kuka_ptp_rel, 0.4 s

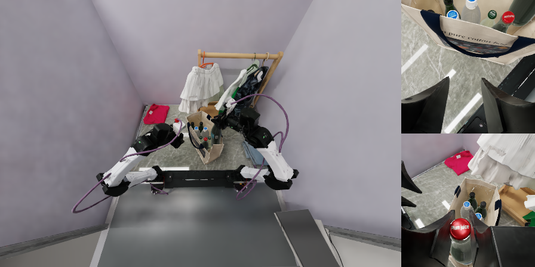R joints 42 64 94 -42 -5 -1, 223 -80 448, 66 73 -19, 74 -67 -1, 25. L joints -47 55 74 -54 0 0, 178 119 306, 57 -59 -57, -72 -69 0, 50. Camera -171 11 957, 51 -2 -86, -1 -100 2

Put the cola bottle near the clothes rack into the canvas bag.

R: PTP_REL {A1 -0.09, A2 -5.89, A3 -13.29, A4 7.08, A5 -0.14, A6 0.04}
R: GRIP(0.0)
L: GRIP(49.8)
